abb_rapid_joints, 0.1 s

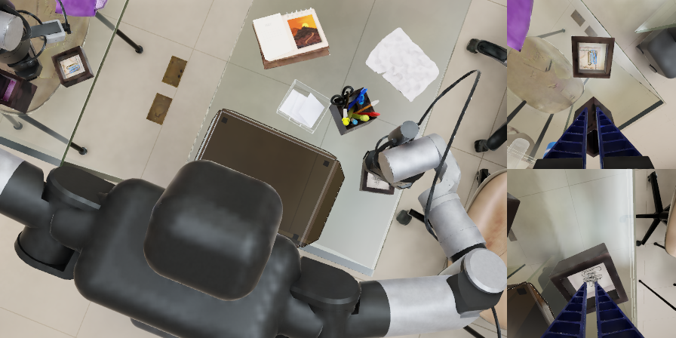R joints -42 -69 57 -101 -70 70 -40, 301 -315 37, 0 1 -100, -15 -99 -1, 13. L joints -33 104 -63 -91 105 51 136, 246 541 120, 0 0 -100, -69 -72 0, 15. Camera 109 -67 1408, 7 3 -100, 36 -93 -1
T_ROB_R: MoveAbsJ [-41.6,-69.1,56.5,-100.8,-70.3,69.9,-40.1], vmax, fine, tool0;
T_ROB_R: g_MoveTo 13.5;
T_ROB_L: MoveAbsJ [-33.1,103.7,-63.3,-91.0,104.6,50.6,135.9], vmax, fine, tool0;
T_ROB_L: g_MoveTo 15.0;

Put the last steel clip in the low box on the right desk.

T_ROB_R: MoveAbsJ [-42.0,-70.1,56.0,-102.1,-71.1,70.7,-39.9], vmax, fine, tool0;
T_ROB_R: g_MoveTo 14.8;
T_ROB_L: MoveAbsJ [-32.8,103.9,-63.5,-91.1,104.9,50.4,136.3], vmax, fine, tool0;
T_ROB_L: g_MoveTo 14.6;
